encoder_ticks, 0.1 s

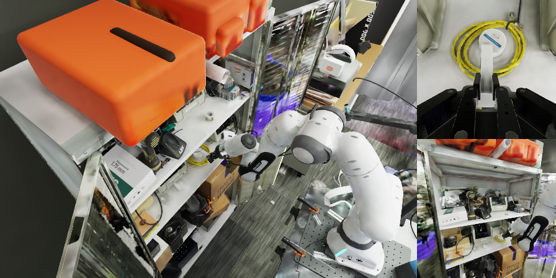R joints 2 41 -12 -116 -22 197 25, 714 -63 77, 60 -6 -80, -11 -99 -1, 17. Camera 266 660 1215, 35 -55 -76, -85 -53 0
2073,2519,1907,723,1794,4288,2335,17

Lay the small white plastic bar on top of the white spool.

2001,2627,1968,903,1776,4243,2321,0
